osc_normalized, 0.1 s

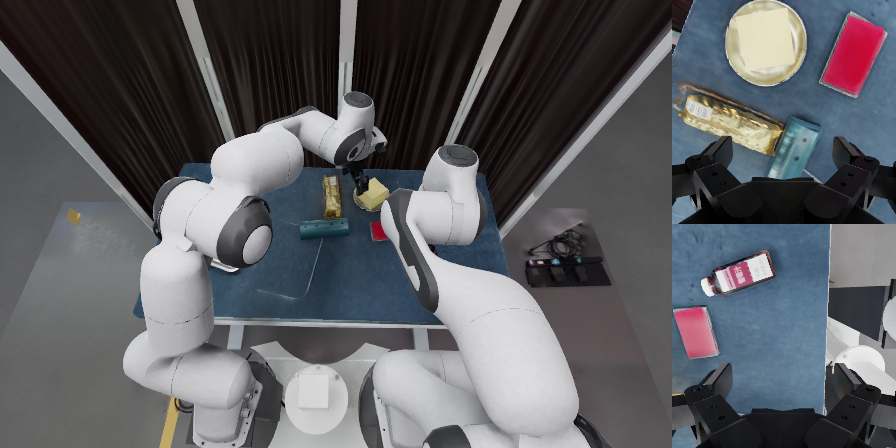R 326 -243 295, -3 1 -100, -100 1 3, 85. L 584 -77 191, -1 -1 -100, -87 -49 2, 85. Camera -98 -41 1116, 50 1 -87, 4 -100 1

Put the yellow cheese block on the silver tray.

[0.000, 0.000, 0.000, 0.000, 0.000, 0.000, -1.00, 0.093, -0.117, -0.052, 0.001, 0.001, 0.048, -1.00]
